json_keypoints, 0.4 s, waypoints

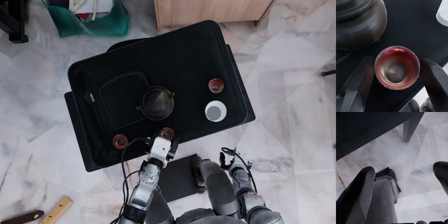R 138 -212 529, 44 -16 -88, -41 -91 -4, 69. L 291 1 737, 63 -55 -55, -63 -78 6, 48. Camera 248 15 1748, 11 -4 -99, -31 -95 0
{"right": {"points": [85.7, -193.2, 635.4, 156.5, -171.3, 530.9, 120.3, -253.0, 527.5]}, "left": {"points": [215.7, 66.8, 802.5, 270.2, -25.3, 738.4, 312.7, 27.5, 734.6]}}

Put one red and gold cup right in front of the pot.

{"right": {"points": [85.7, -193.3, 635.4, 156.5, -171.5, 531.0, 120.3, -253.1, 527.6]}, "left": {"points": [210.9, 64.8, 798.2, 268.4, -23.6, 734.2, 304.4, 20.7, 730.9]}}
